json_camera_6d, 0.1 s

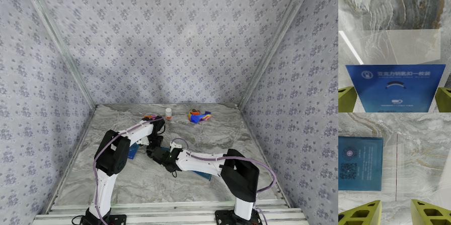R 27 268 795, 9 23 97, 98 14 -13, 29. L -72 232 868, 12 73 67, 24 -68 70, 75. Camera 811, 1 -68 -73
{"right": {"position": [0.027, 0.268, 0.795], "rotation": [0.168, -0.963, 0.209, 0.981, 0.144, -0.126], "gripper": 0.029}, "left": {"position": [-0.072, 0.232, 0.868], "rotation": [-0.964, -0.075, 0.253, 0.236, -0.677, 0.697], "gripper": 0.075}}

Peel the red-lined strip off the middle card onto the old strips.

{"right": {"position": [0.029, 0.265, 0.800], "rotation": [0.191, -0.973, 0.133, 0.974, 0.171, -0.152], "gripper": 0.028}, "left": {"position": [-0.071, 0.232, 0.872], "rotation": [-0.966, -0.063, 0.249, 0.221, -0.699, 0.680], "gripper": 0.064}}
